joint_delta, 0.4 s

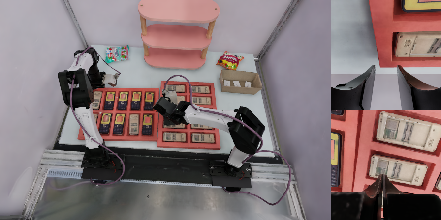R joints 61 99 67 -35 23 44, 213 0 76, 52 14 -84, 23 -97 -1, 0. L joints 12 125 101 -67 -4 100, 403 443 52, -2 6 -100, -100 -5 2, 36. Camera -199 10 946, 47 1 -88, 6 -100 2

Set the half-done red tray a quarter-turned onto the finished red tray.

L500528497506501510501
